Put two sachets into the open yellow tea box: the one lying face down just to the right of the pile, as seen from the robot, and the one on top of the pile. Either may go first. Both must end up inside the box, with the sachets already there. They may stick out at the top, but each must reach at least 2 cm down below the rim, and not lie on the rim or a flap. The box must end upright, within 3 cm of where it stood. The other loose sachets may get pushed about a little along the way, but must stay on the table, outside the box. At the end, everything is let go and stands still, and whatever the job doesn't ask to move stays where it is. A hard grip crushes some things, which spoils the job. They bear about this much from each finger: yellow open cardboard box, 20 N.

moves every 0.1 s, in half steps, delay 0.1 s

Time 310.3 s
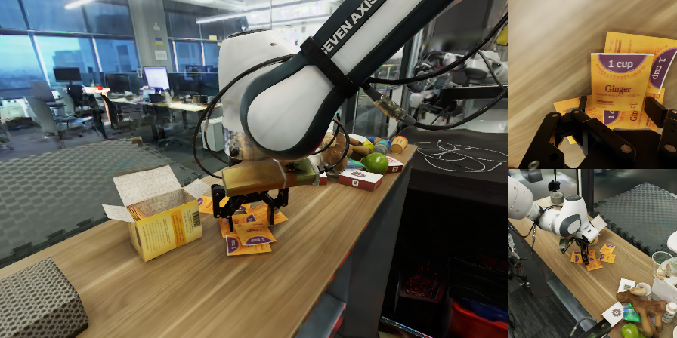C522 R496578361498599513403501475074e586456299

R499502504
R499502504
hold
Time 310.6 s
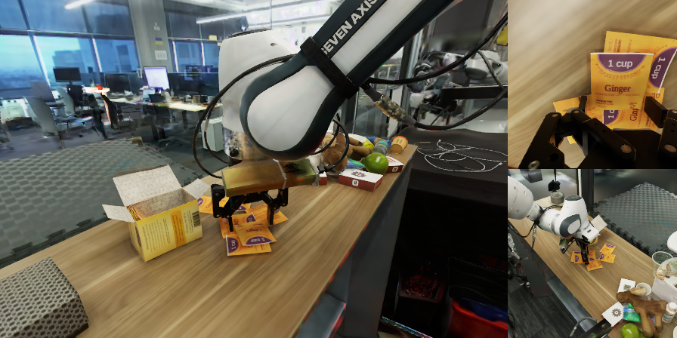C522 R496578361497599513403501475074e586456299

hold
hold
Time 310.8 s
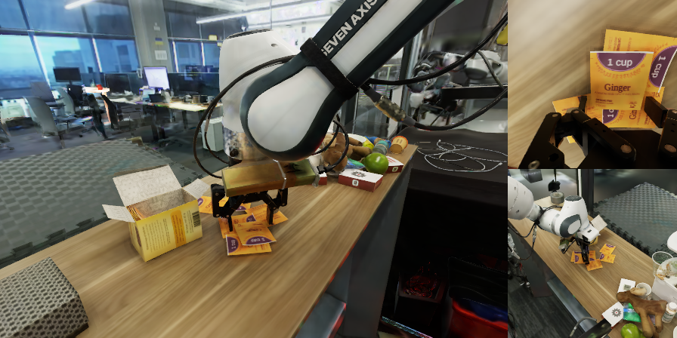C522 R495578362497599513403500475074e586456299

hold
R503500497
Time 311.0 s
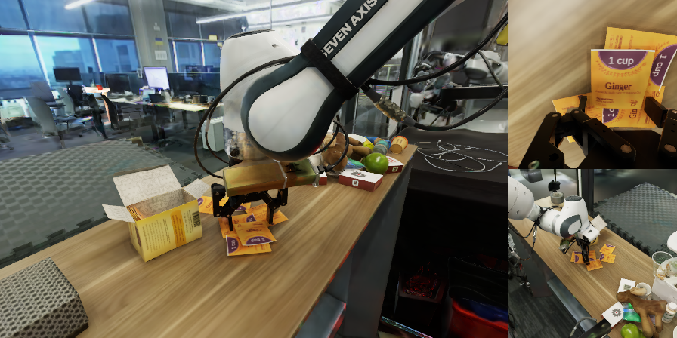C522 R495578362497599514403500475074e586456299

R501500494
R501500494
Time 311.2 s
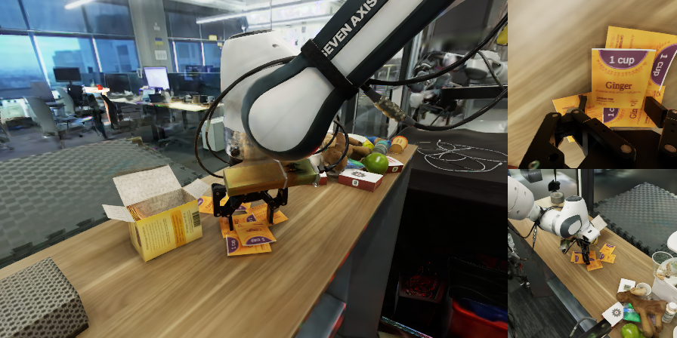C522 R496578362497599514403500474074e586456299

R501500494
R501496494500498500460
R501494494500498500460
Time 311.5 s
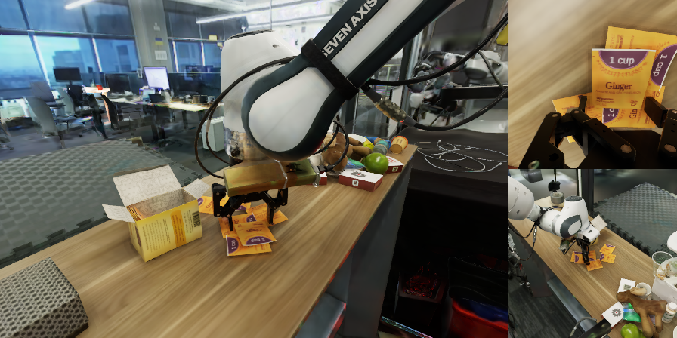C522 R495578362496599514403500474072e586456299

R505494495500498500460
R509500496498500498460
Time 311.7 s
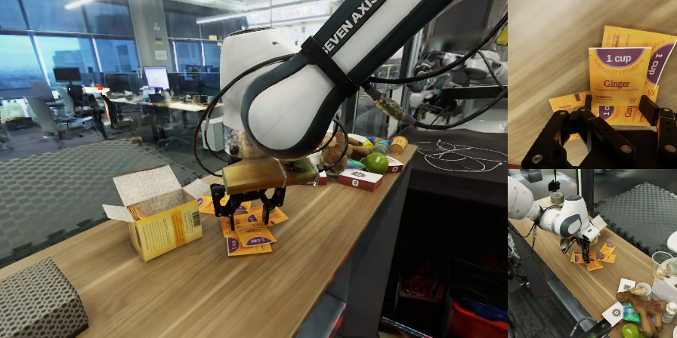C522 R495577362496599514404499474061e586455299

R508460492511494505460
R507418487523488509460
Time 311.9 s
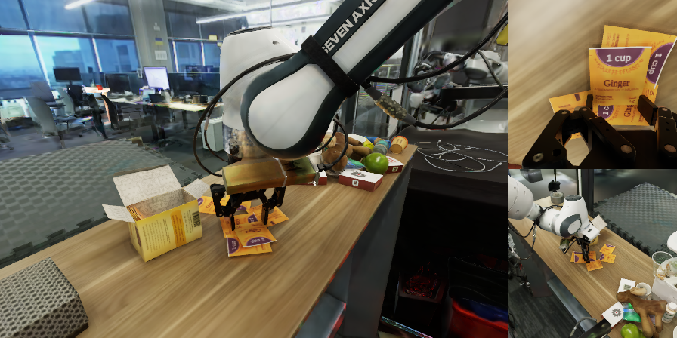C522 R495577362495599514404499473059e587455299

R504378480531484515460
R506348475537486517490
